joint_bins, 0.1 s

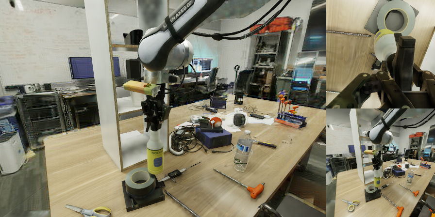R joints 0 9 12 -115 -1 126 87, 578 119 303, 0 2 -100, 96 27 1, 33. Camera 78 430 551, 78 -55 -29, -57 -82 -1

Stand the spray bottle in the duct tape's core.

132 133 129 131 126 130 133 0
